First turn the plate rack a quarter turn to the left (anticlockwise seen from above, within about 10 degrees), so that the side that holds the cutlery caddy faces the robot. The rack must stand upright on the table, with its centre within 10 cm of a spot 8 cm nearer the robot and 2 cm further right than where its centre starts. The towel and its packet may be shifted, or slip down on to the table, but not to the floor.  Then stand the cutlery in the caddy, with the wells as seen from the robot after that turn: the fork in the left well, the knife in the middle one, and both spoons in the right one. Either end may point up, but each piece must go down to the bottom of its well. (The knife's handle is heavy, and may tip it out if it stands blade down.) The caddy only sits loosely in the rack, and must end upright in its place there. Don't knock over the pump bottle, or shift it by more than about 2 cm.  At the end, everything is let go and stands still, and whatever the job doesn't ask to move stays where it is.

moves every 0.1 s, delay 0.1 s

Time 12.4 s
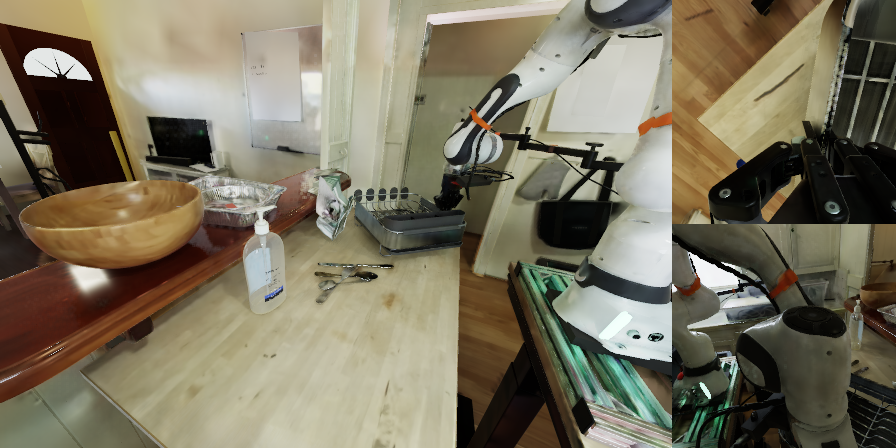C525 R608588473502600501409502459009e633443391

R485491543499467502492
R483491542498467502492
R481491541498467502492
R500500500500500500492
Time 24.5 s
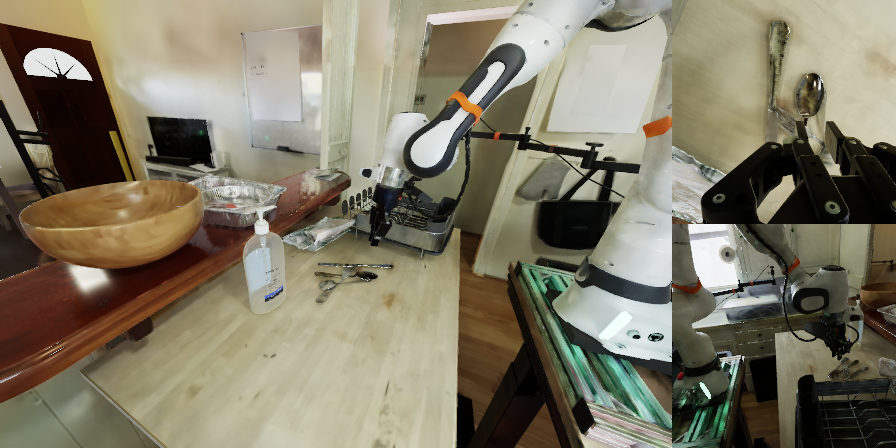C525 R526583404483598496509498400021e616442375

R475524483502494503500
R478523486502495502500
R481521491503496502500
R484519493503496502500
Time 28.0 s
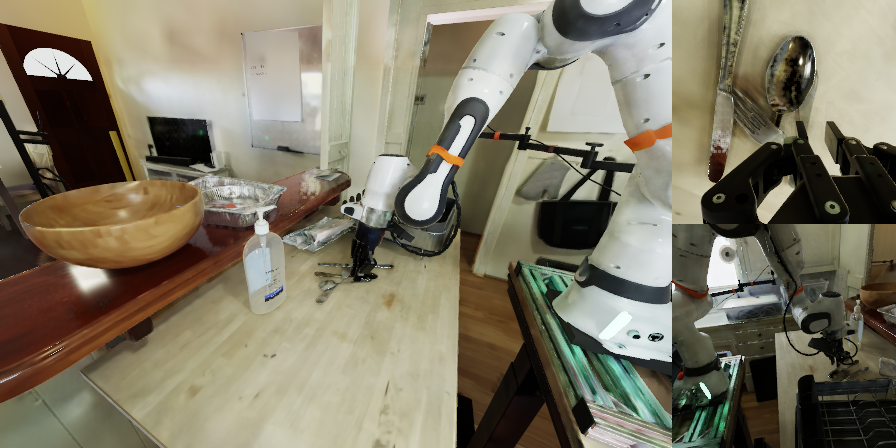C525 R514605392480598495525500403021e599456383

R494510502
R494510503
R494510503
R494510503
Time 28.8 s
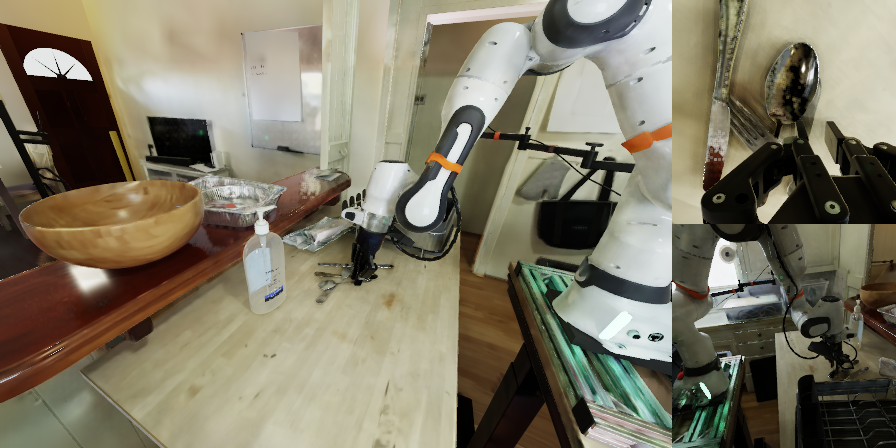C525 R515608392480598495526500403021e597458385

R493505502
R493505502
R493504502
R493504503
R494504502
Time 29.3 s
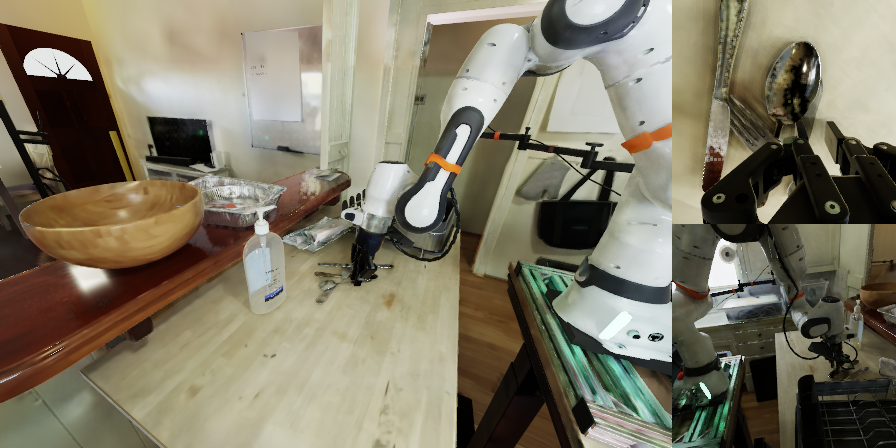C525 R514609392480598495526500404021e597458385

R496503501
R498502500
hold
R500500500
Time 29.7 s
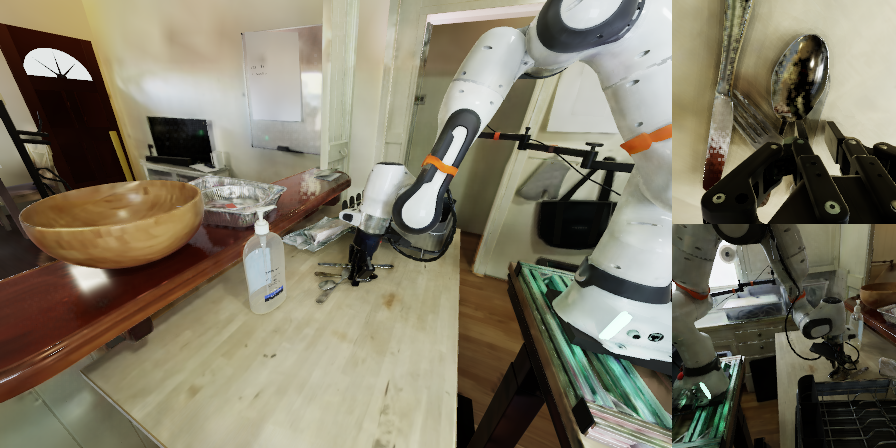C525 R513610393479598495528501404021e596459385

hold
hold
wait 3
R501500499500500500479
R501500499500500500479
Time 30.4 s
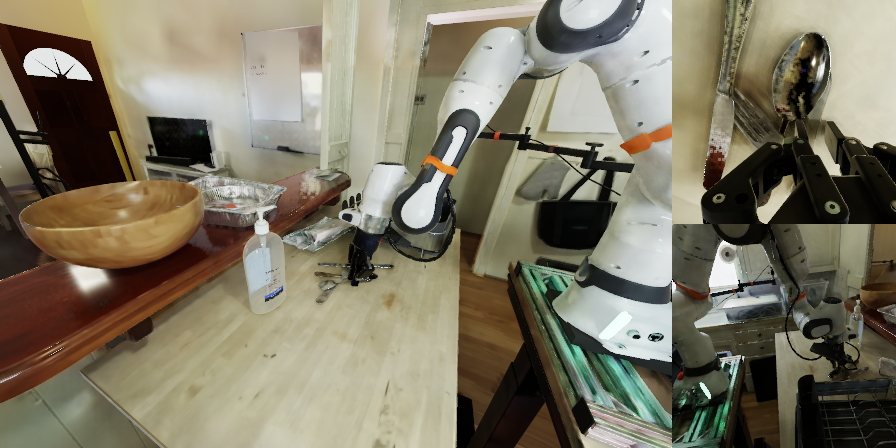C525 R513609393479598495528501404020e596459385

R501500500500500500482
R502500500500500500489
R502499500500502500489
R502498499500503500489
R502497496500510500490
R503496494500517500490
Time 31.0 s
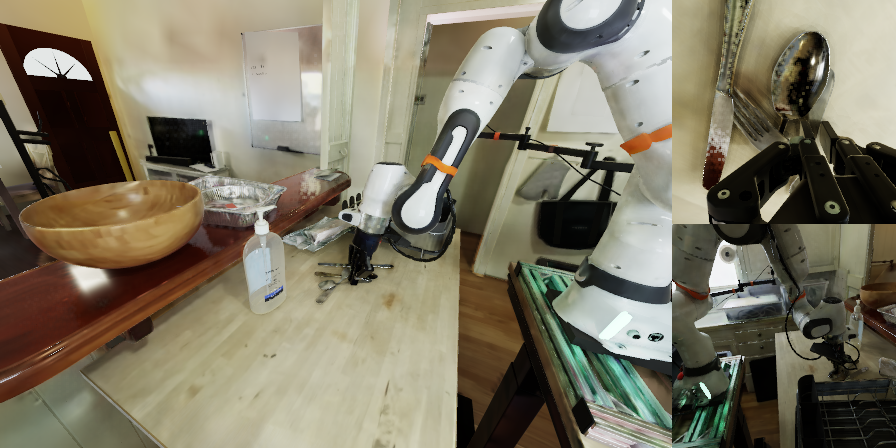C525 R513609393479598495527501404011e596459385

R503490492500519500490
R504485490499519500490
R505469491499516500490
R506453494500513500490
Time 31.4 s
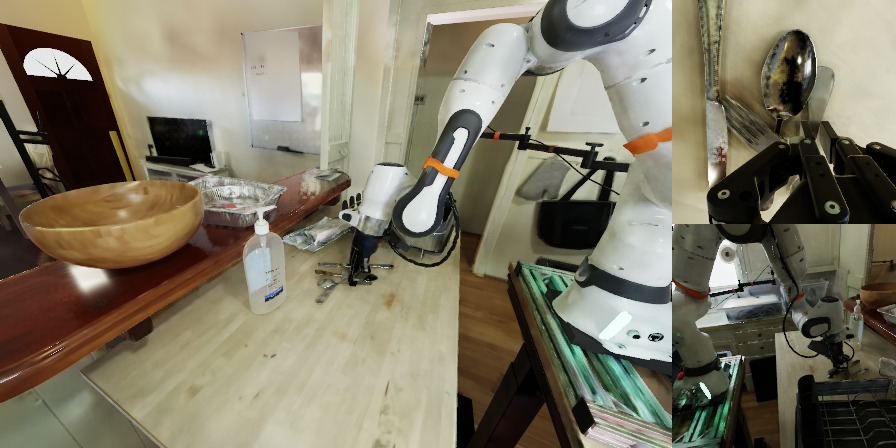C525 R512609391479598497513500401011e595458382

R508456498500510500490
R511466498500507499490
R512479496499505498490
R512488494499504498490
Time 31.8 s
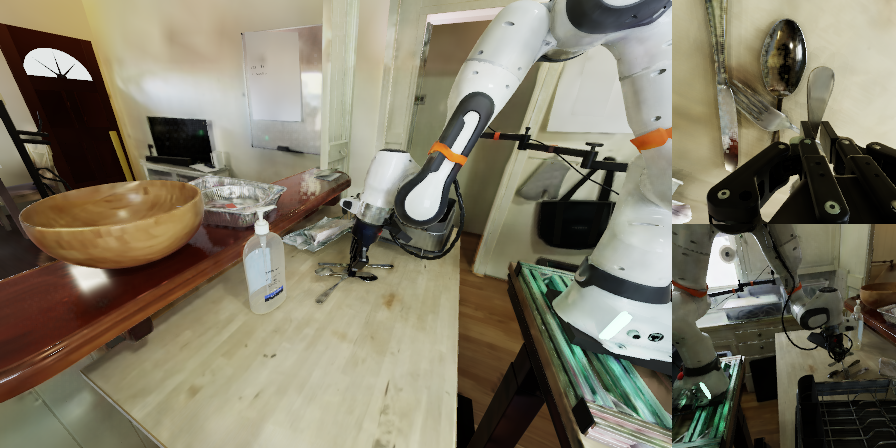C525 R511600392477597500506501400011e598453378

R510492493498503498490
R509492494499503498490
R506491495
R504491496
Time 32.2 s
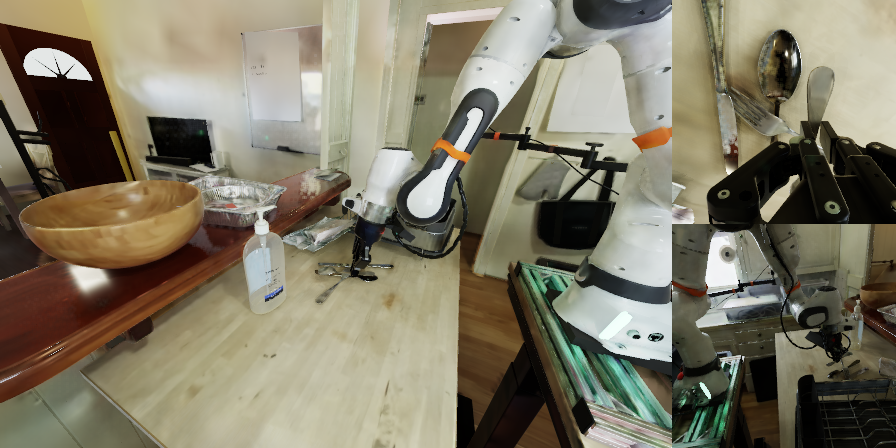C525 R513600391479598500504500400011e600452377

R502494497
R501498499
hold
R499502501
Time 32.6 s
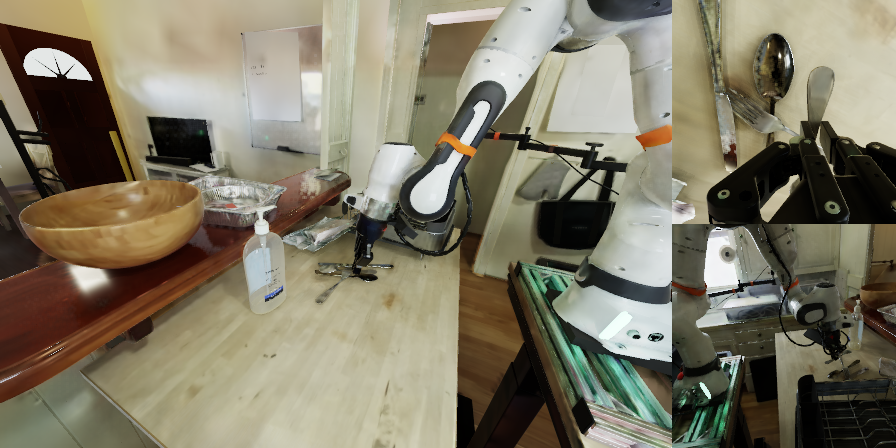C525 R514597390479598500503500400011e601450375

R499502501
R498502501
R498502501
R498502501
R498502501
R498502501
R498502501
R504491505500501497490
R509480509500503494490
R518461517500505490490
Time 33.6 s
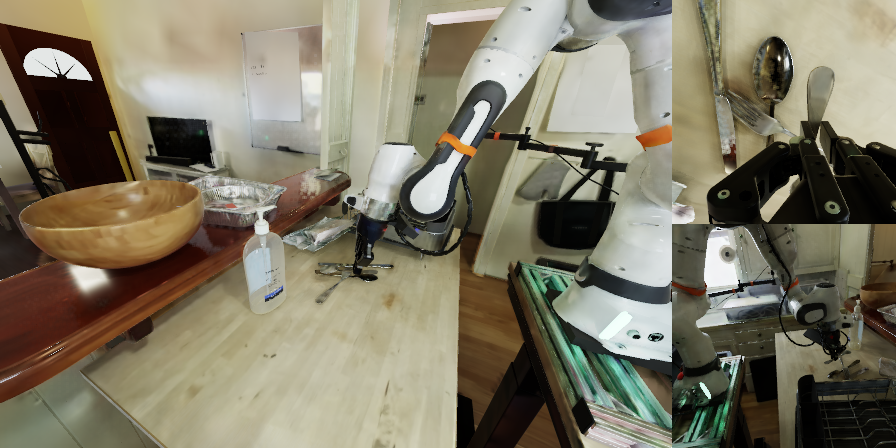C525 R515597390481598500502500400011e602449375

R525442523500506486490
R533431527500507484490
R537427529500508483490
R542431531500509482490
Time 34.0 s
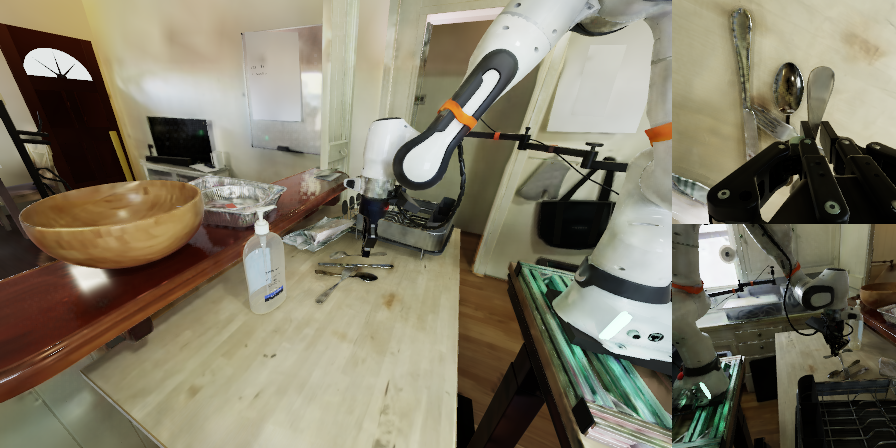C525 R522584396496600500497499400011e609444371

R544437532499509481490
R546444535498510480490
R547449538498510480490
R548454542498509479490
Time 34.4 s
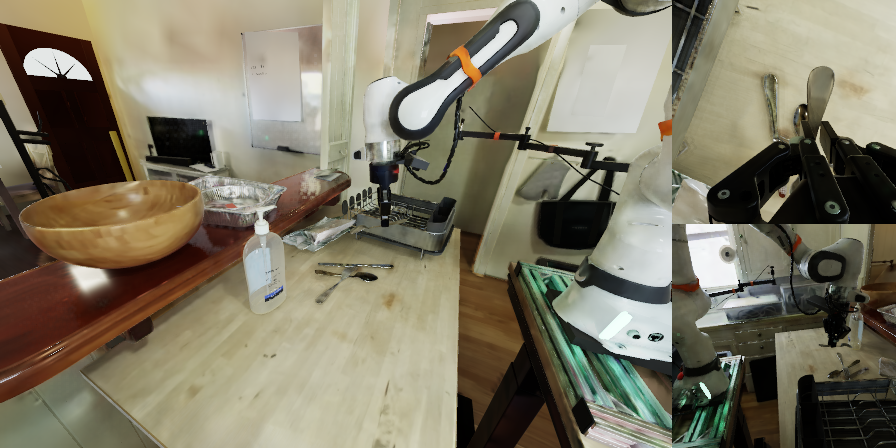C525 R535565405516599496487498401011e618439367

R550458545499509479490
R545466543499508480490
R540473541499507482490
R535479538499506483490
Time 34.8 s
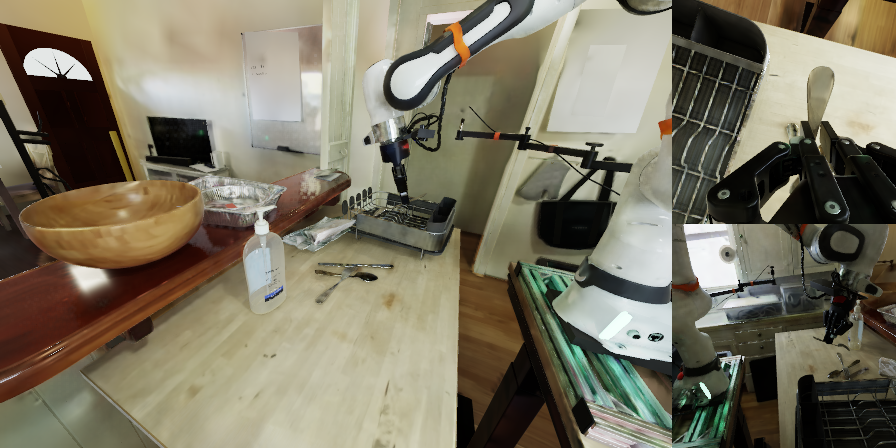C525 R552550416537592488476497403011e620438369

R523489530500504488490
R523492531500504488490
R526492533499504487490
R532489537498504485490
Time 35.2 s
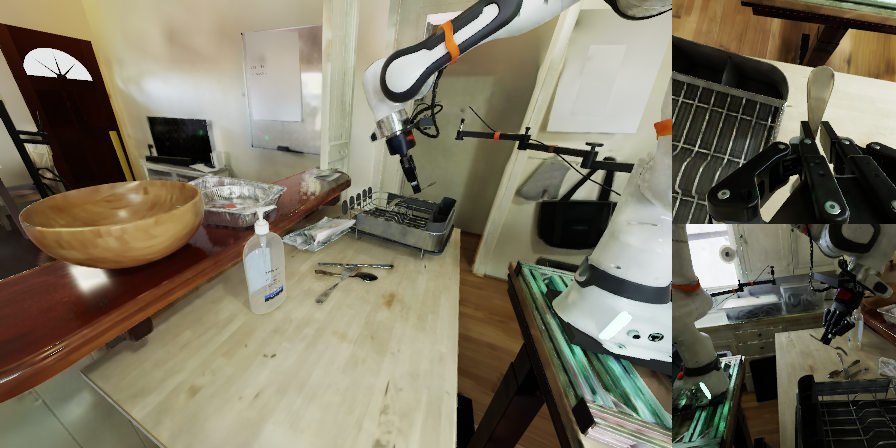C525 R560546422546588484471498404011e619440372

R524492532499503488490
R525493534499503489490
R528493535498503488490
R533491538497503486490
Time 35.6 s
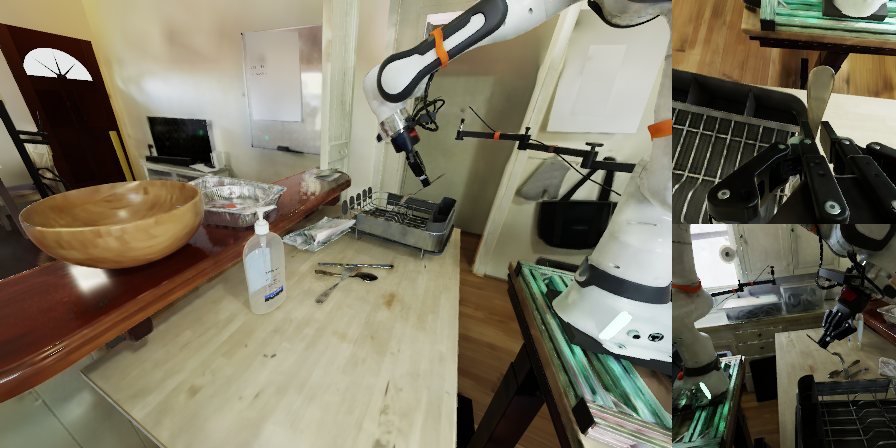C525 R568543429554581479466499406011e617442377

R525494533497502489490
R526495535497502489490
R528494536496503488490
R533491539495503486490
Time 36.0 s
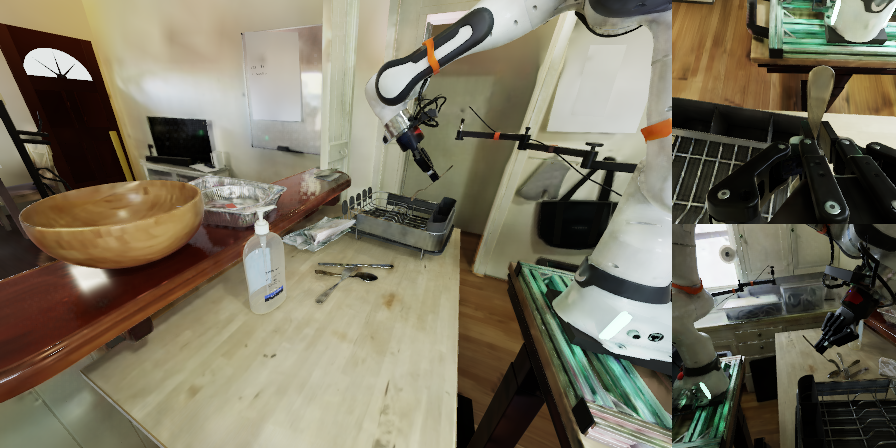C525 R577540435562574473461499408011e615445381

R525494533497502489490
R526495535496502489490
R529493536496503488490
R534491539495503487490
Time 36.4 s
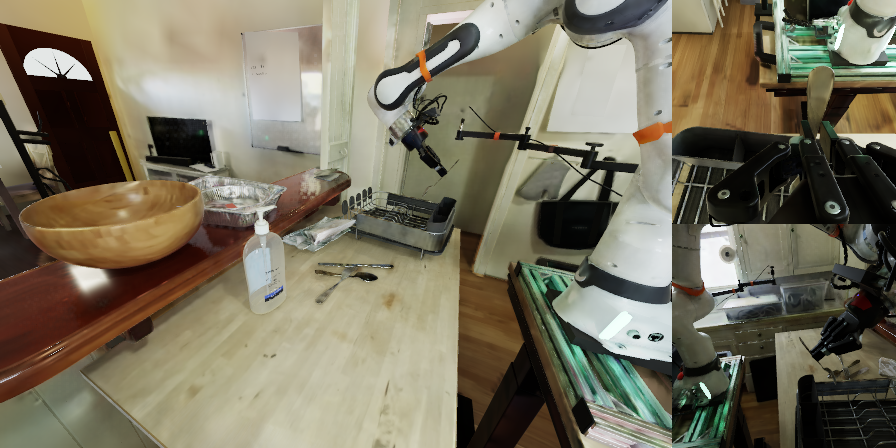C525 R586537442568565467457499410011e612449387

R526494534496502490490
R528495534495503489490
R530495535495503488490
R534493539494504486490
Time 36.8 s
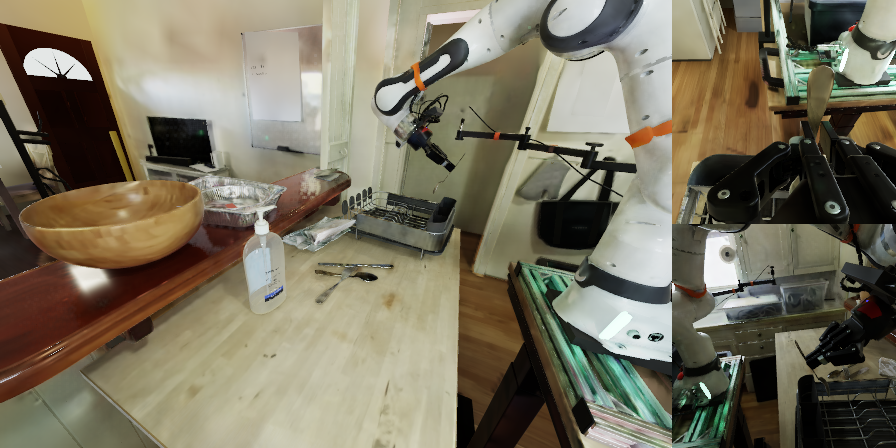C525 R595534449572556460452499412011e610454393

R526497534495502490490
R527505535495503490490
R529511535494503489490
R530513535494503488490
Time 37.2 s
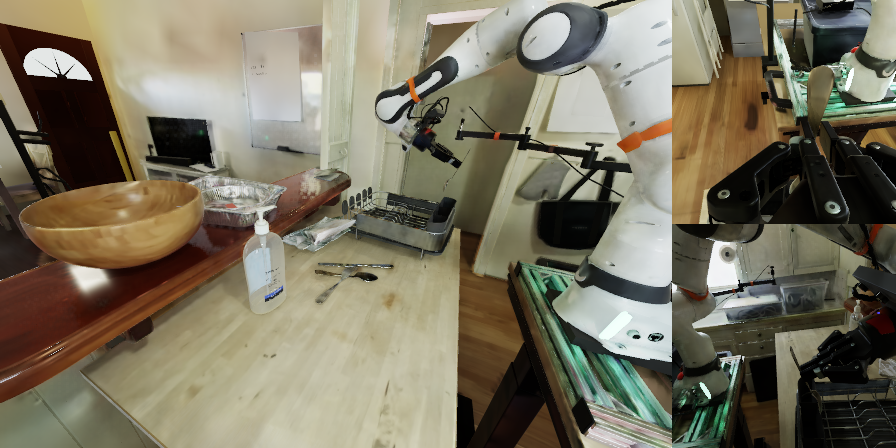C525 R603533456575547454448499415011e608461400

R522522529496502491490
R513529522498500494490
R506532515499499496490
R503534512500498498490
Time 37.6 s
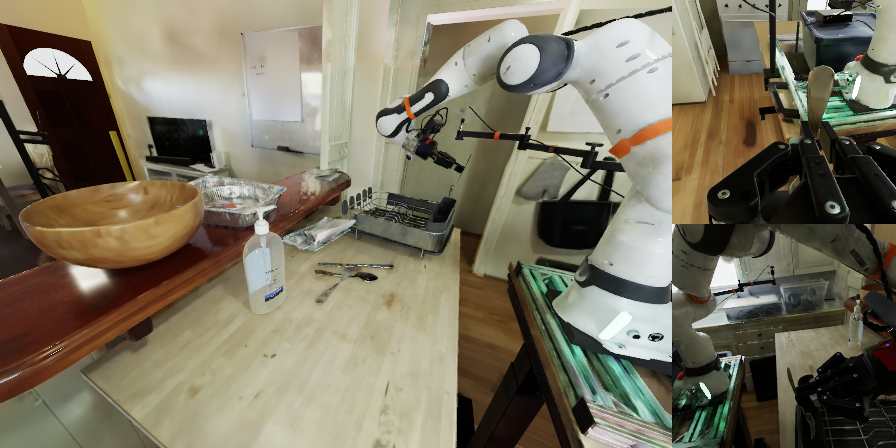C525 R609539461577538449445499417011e606469406

R502541512
R502548512
R501539511
R501539509
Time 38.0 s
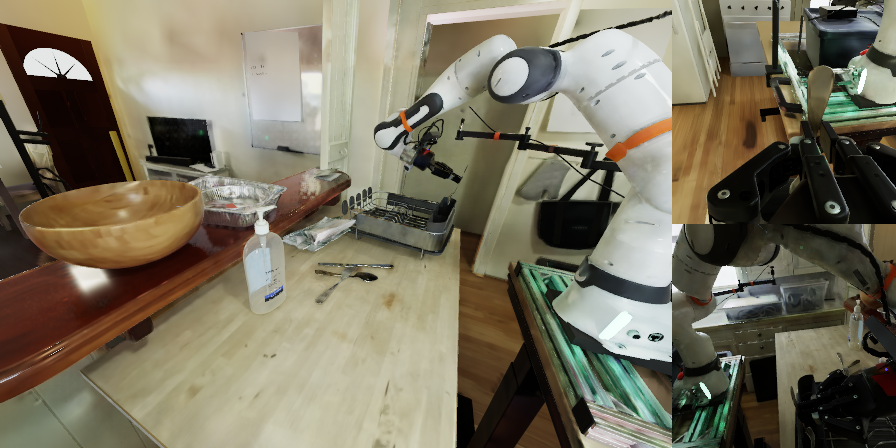C525 R610549462578536449446498416011e605474409

R500537509
R499537509503500500490
R499530508503501501490
R498528508503501501490
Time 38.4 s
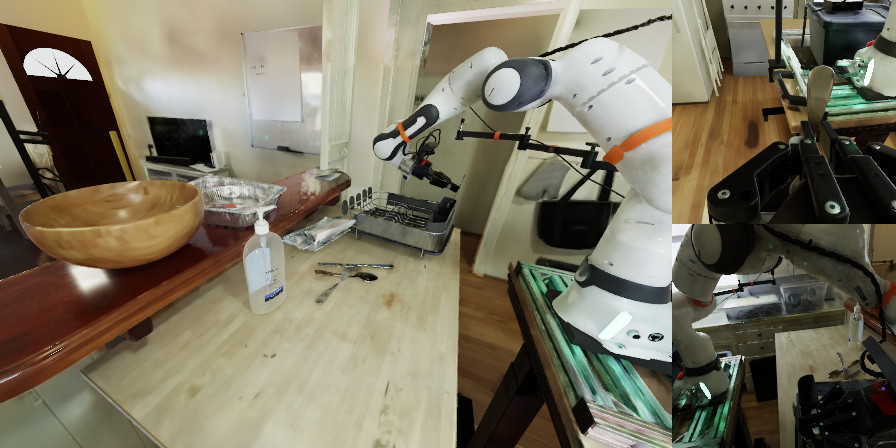C525 R610557463579535450447499415011e603478410

R498526508503501501490
R498525508503501502490
R498524507503501502490
R498523507503501502490
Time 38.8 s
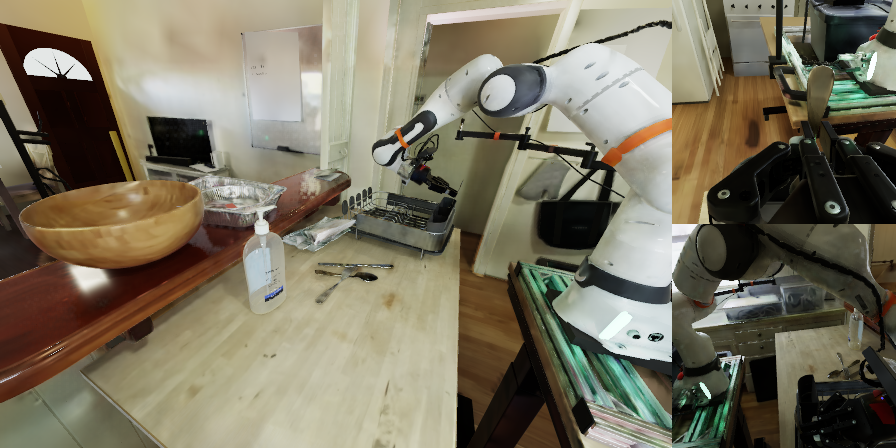C525 R610562463579535450447499415011e602480411

R498522507503501502490
R498521507503501502490
R499521507503502502490
R499519507503502501490
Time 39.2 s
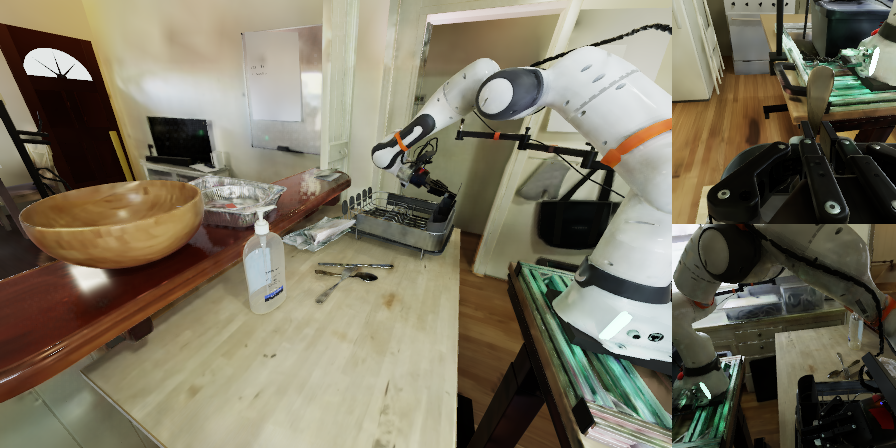C525 R609565463579535450447499415011e602482412

R499516507502502501490
R499514507502501502490
R499513506502501502490
R500511506502501502490
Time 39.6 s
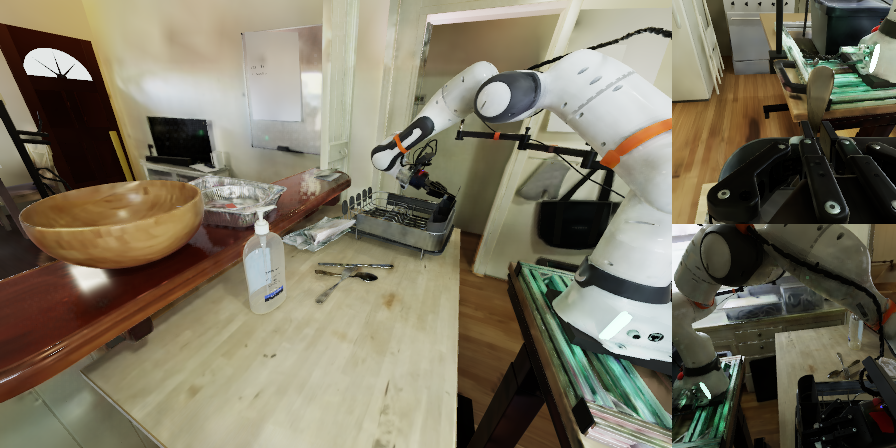C525 R609566463579535450447499415011e602483412

R500511506502501502490
R500510505
R500508504
R500505502
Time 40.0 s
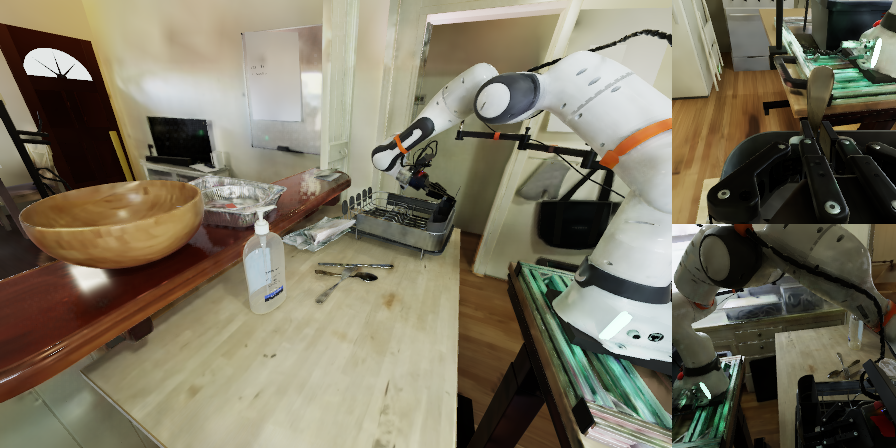C525 R609568464578537450447499415011e602484413

hold
hold
hold
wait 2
R500500499500500500515
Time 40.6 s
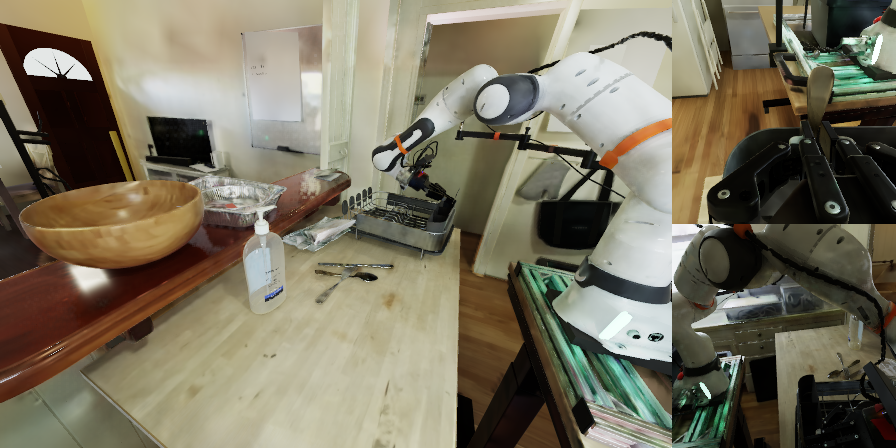C525 R609569465578537450446500416011e603485414

R500500499500500500515
R500500499500500500515
R500499499500500500507
hold
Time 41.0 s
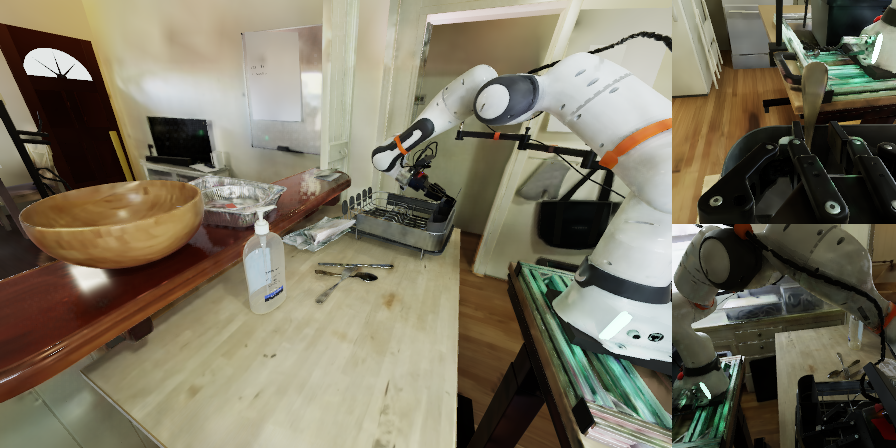C525 R609569465578538450446500416027e603485414

R501498500
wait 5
R491492506
R482486512
R469481508501498501500
R460480502501497502500
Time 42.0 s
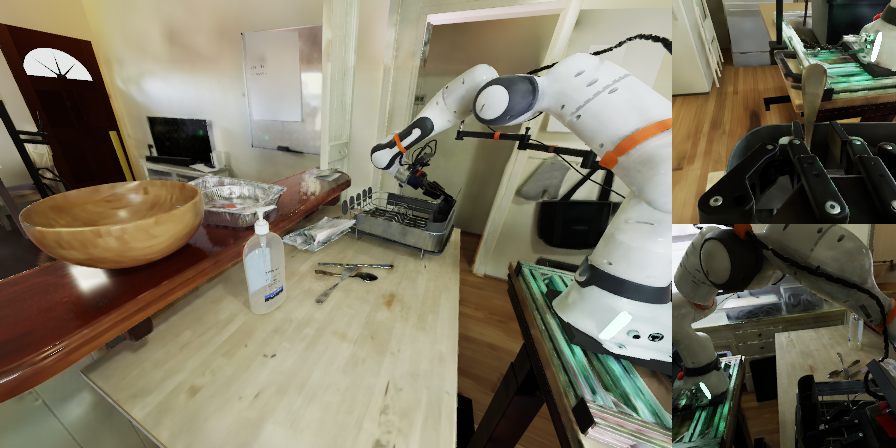C525 R607567467578539451446501416027e602485413

R456481496500495502500
R458485484500493504500
R462489474501492505500
R467490466502492506500
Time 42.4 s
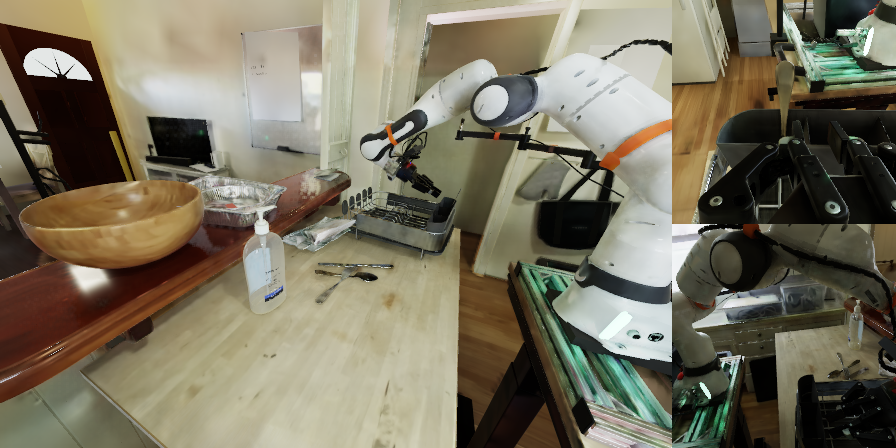C525 R594563465578544456451501413027e599485410

R480491472502494505500
R481492471502494505500
R480494469502493507500
R475497466503492508500
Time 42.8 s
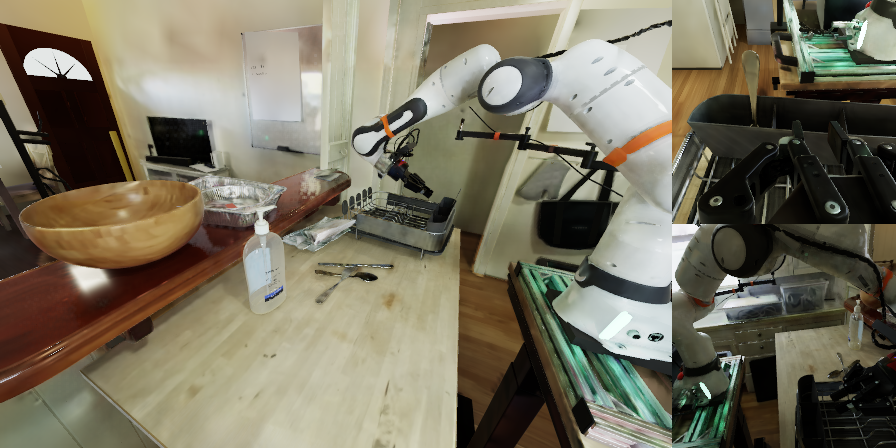C525 R584561458579549463457500410027e596478405

R482497471502493506500
R479497471503493506500
R476499471503492506500
R471501470503492507500
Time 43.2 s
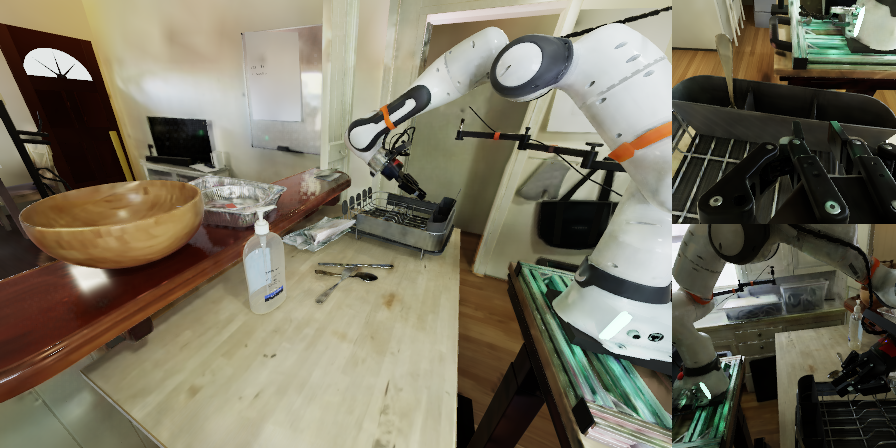C525 R575561451577556469463500407027e596472400

R479500476502493506500
R477500476502493506500
R475502476502493507500
R470503475502492508500
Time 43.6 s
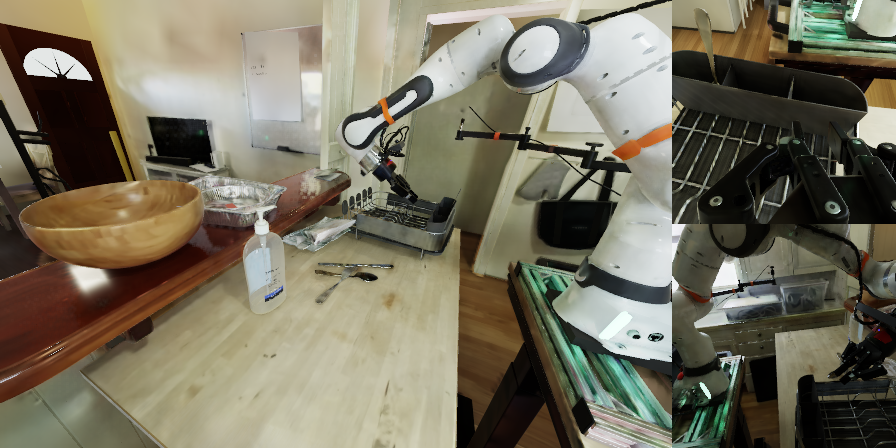C525 R565562444575562476470500405027e595468395

R478501479502493506500
R476503479502493506500
R474506478502493506500
R469509476502492507500
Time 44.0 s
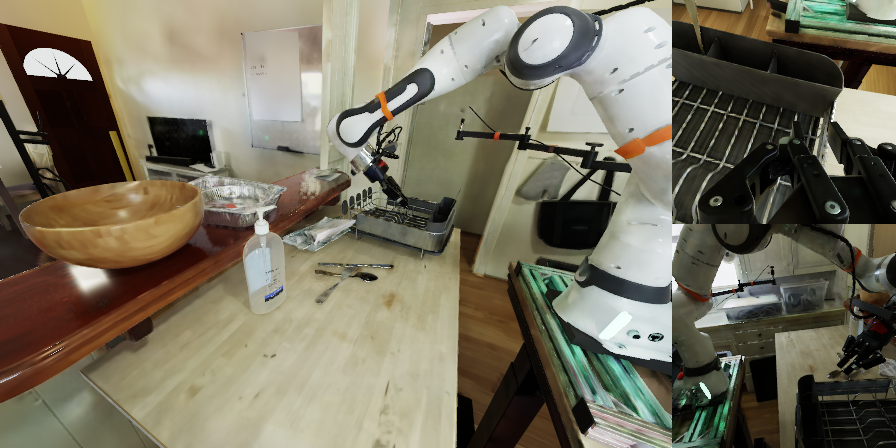C525 R556563438572568482476500403027e594466392

R477507481501493505500
R477511480501493505500
R476515480501493506500
R472520479501493506500
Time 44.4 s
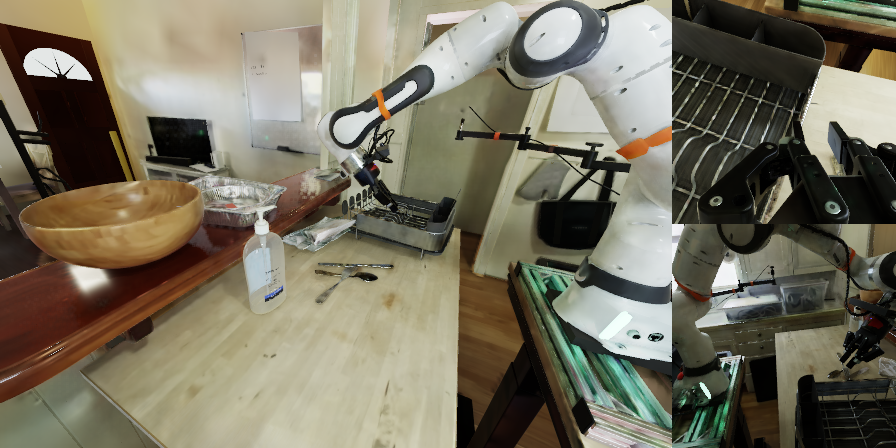C525 R546566432568572488482500402027e592466389

R480516483500495504500
R479521483500495504500
R477527483500495504500
R474534481500494504500
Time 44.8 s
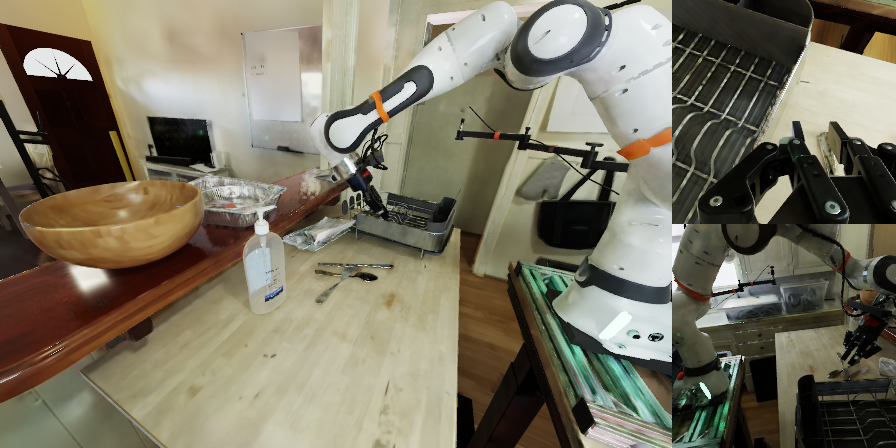C525 R539571427564576492487500401027e590467387

R481528485500495503500
R481531485500496502500
R480533486500496503500
R478535486500496503500
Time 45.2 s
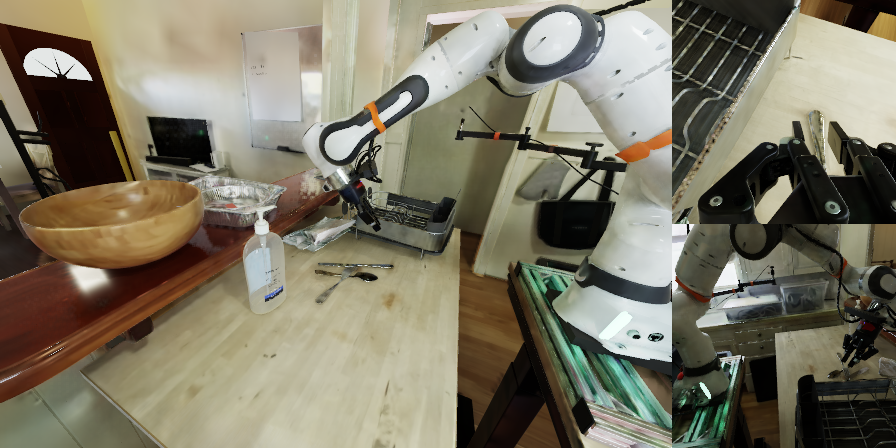C525 R532579422561579495491500400027e587470386

R481530489500496502500
R483528491500496501500
R484525493500497501500
R485523495500497501500
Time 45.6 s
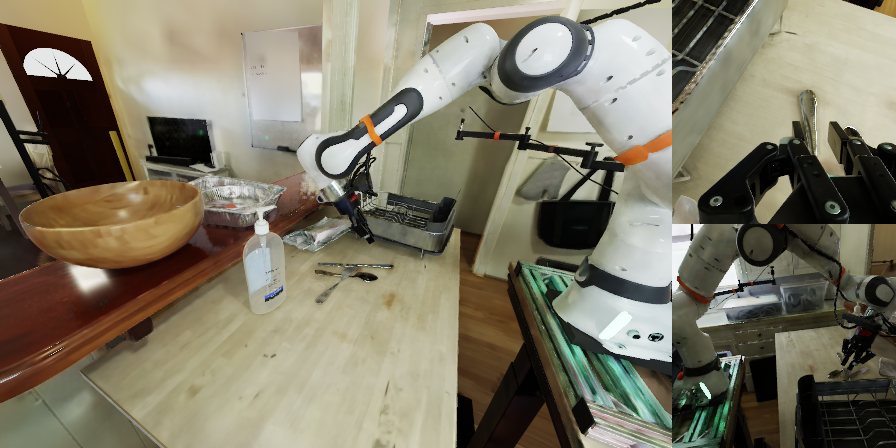C525 R527587417559581496494500400027e584473385

R487521496501497501500
R489518497501497501500
R491515498
R492513499
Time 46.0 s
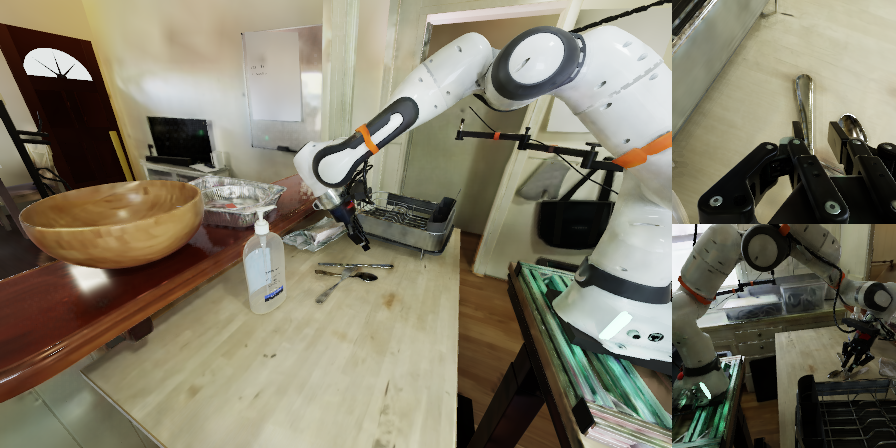C525 R525593415558582496494500400027e582477385

R492512499
R492513499500497500500
R492513499500497500500
R494511500501497500500
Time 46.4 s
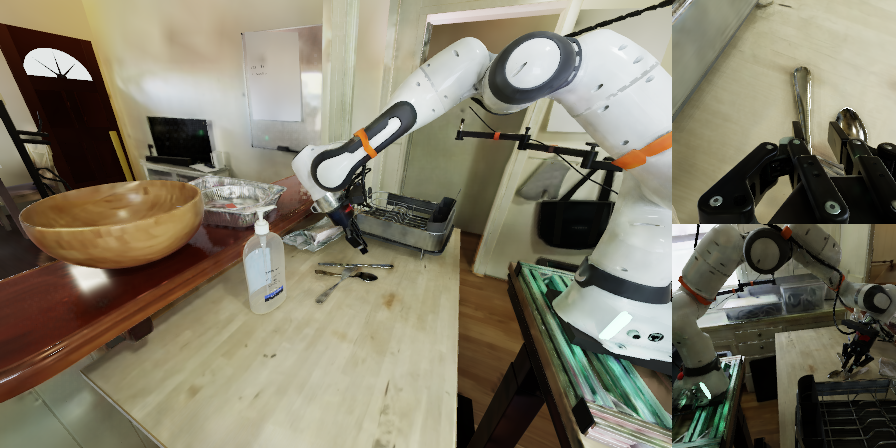C525 R523595414557582497495500400027e581478385

R495509501501497499500
R496506502
R497505502
R498504503
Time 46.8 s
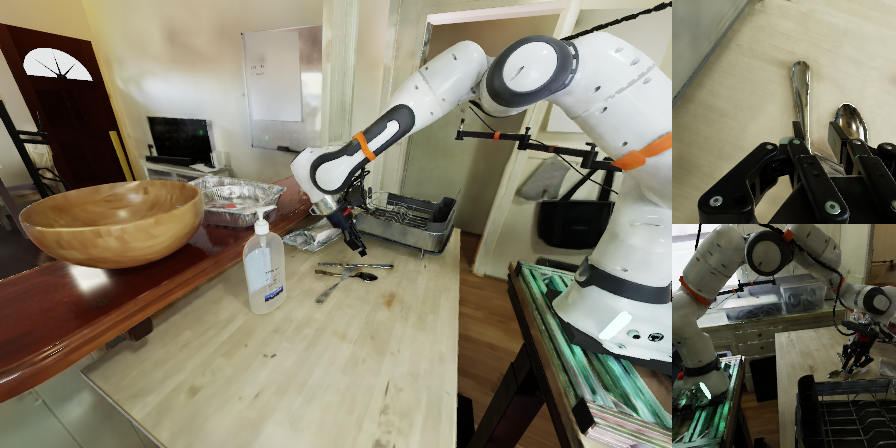C525 R522596414557582497495499400027e581480385

R498504503
R499503503
R500502502
hold
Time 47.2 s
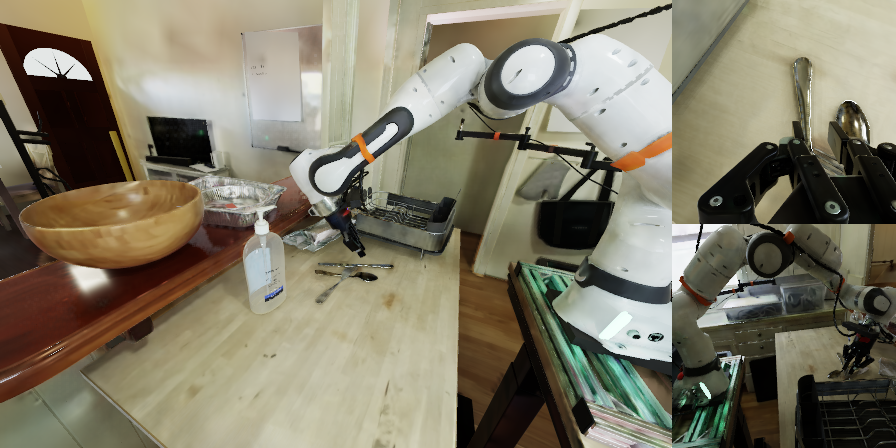C525 R521597414557582498496500400027e580481385

R501499501
R502497501
R502497500
R502498500
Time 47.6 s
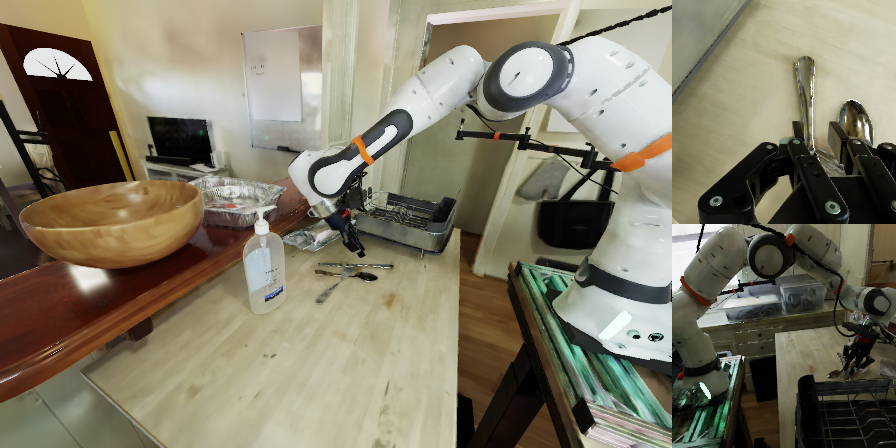C525 R521598415557582499497501400027e580481385

hold
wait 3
R501509499
R502516498
R503522497
